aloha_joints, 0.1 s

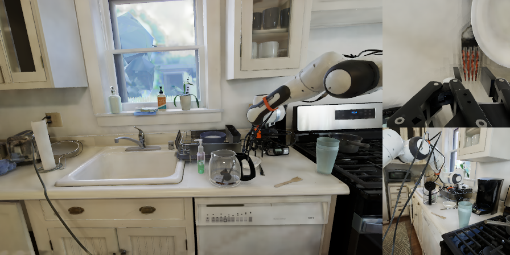R joints -3 49 -10 -77 5 130 31, 745 -144 36, 5 -6 -100, 68 73 -1, 33. Camera 49 677 453, 85 -47 -23, -49 -87 -4
[-0.050, 0.854, -0.177, -1.339, 0.092, 2.261, 0.545, 0.37]

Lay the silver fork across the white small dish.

[-0.066, 0.899, -0.160, -1.284, 0.103, 2.232, 0.522, 0.38]
